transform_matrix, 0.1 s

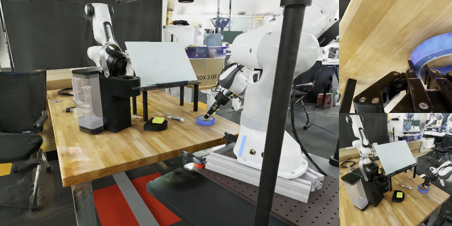R 474 -314 27, 51 26 -82, -46 89 -1, 15. Camera -330 674 457, 72 -62 -31, -66 -75 0
matrix: -0.728 -0.459 0.509 0.474 -0.380 0.888 0.257 -0.314 -0.570 -0.007 -0.822 0.027; gripper: 0.015

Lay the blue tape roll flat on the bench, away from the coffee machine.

matrix: -0.728 -0.459 0.509 0.475 -0.380 0.888 0.258 -0.315 -0.571 -0.006 -0.821 0.027; gripper: 0.041
